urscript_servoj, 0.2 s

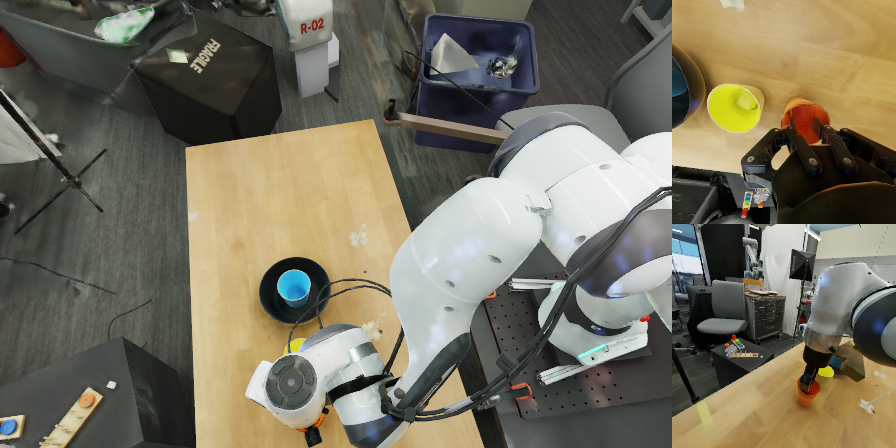R joints -4 37 14 -113 -17 149 7, 596 114 74, 0 0 -100, -26 96 0, 37. Camera 546 222 1006, -6 -50 -86, -99 11 0
servoj([-0.0623, 0.6488, 0.2415, -1.9748, -0.3011, 2.6004, 0.1239])
rq_move(147)

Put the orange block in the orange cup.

servoj([-0.0851, 0.5619, 0.2725, -1.9989, -0.2682, 2.5350, 0.1017])
rq_move(146)
